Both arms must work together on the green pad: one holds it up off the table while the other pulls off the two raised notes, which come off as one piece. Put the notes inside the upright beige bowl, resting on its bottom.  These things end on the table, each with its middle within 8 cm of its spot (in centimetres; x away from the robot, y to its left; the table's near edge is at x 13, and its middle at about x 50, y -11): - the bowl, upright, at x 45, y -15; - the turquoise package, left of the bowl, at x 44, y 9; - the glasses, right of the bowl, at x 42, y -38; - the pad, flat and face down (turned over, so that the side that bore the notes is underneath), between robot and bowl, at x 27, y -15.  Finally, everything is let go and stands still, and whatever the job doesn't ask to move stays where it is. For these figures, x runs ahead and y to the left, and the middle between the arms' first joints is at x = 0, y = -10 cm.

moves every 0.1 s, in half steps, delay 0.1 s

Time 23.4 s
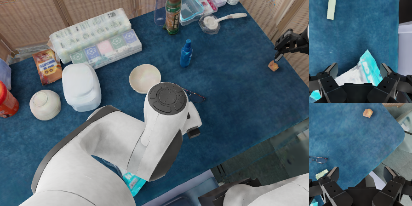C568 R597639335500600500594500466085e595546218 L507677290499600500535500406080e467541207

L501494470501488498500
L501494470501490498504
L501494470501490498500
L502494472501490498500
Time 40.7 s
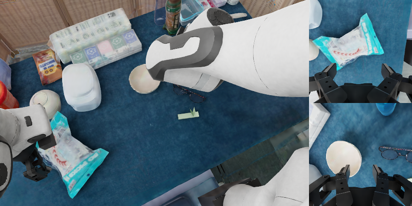C568 R511677347470595511589532467045e561542262 L430652277500600500543500410085e452543169

hold
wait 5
R495514502
R488526501
R482548505
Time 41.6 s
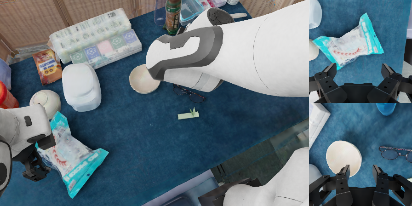C568 R511678347469594511589533468045e560542262 L430651277500600499542499409085e452543169

R474570508
R471580515
R474582523502500492500
R480576528502500492500
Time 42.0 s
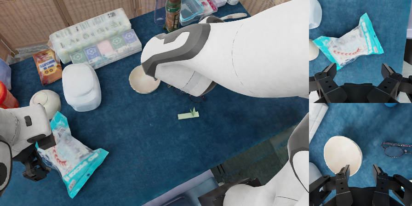C568 R508683345466594510588535468045e555544264 L430651277500600499542499409085e452543169

R485566531503502493500
R490552531503502495500
R491542527503502495500
R493530523
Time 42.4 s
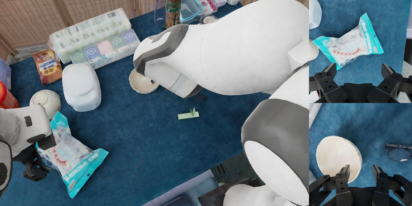C568 R507691346468594509589533468045e547548268 L430652277500600499542499409085e452543169

R495524520
R494520517504502497469
R495518515504502497469
R497518516504502497473
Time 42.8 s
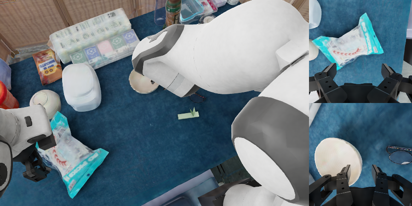C568 R506692347468594509589533468037e545549269 L430652277500600499542499409085e452543169

R497518516502504496482
R498516514502502496491
R499514511
R499508506
